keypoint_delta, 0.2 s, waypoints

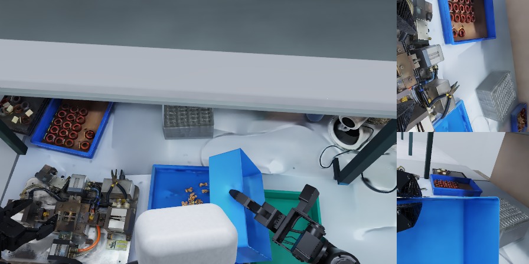R 111 966 331, -64 42 64, 51 86 -5, 6. L -452 1022 307, 38 59 72, 89 -1 -46, 92. Camera 1265, 1 87 49, 100 -1 0

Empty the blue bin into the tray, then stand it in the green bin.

R498480502520531502520516503
